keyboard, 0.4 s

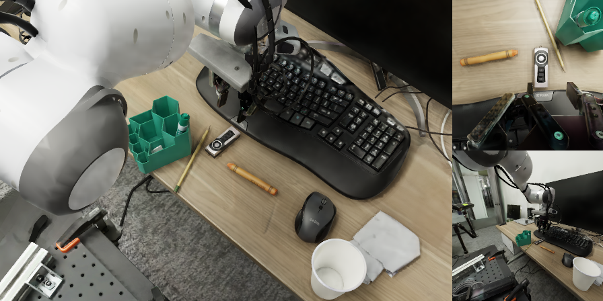R 11 785 582, -18 97 -19, -72 1 70, 53. Camera 873, 0 85 53, 100 0 0

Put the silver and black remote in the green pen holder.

> f1
